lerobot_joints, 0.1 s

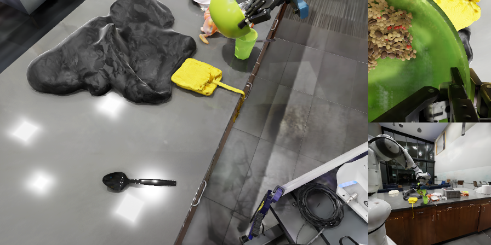R joints 4 2 -3 -123 57 122 -101, 574 154 239, 16 70 -70, -93 34 12, 6. Camera 36 618 746, 47 -21 -86, -43 -90 -1
{"j1.pos": 4.0, "j2.pos": 1.6, "j3.pos": -3.4, "j4.pos": -123.3, "j5.pos": 56.9, "j6.pos": 122.2, "j7.pos": -100.7, "grip.pos": 8}

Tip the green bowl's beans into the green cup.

{"j1.pos": 2.8, "j2.pos": 0.8, "j3.pos": -4.5, "j4.pos": -124.8, "j5.pos": 60.4, "j6.pos": 120.2, "j7.pos": -104.3, "grip.pos": 1}
